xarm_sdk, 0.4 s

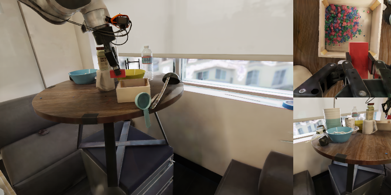R 492 -145 116, 16 -18 -97, -75 -66 0, 29. Camera 71 -588 231, 75 55 -36, 57 -82 -5
arm.set_servo_cartesian([492.1, -144.9, 115.9, -179.8, -13.9, -48.5])
arm.set_gripper_position(284)

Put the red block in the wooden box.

arm.set_servo_cartesian([535.8, -181.1, 92.5, -179.8, -14.4, -50.8])
arm.set_gripper_position(0)
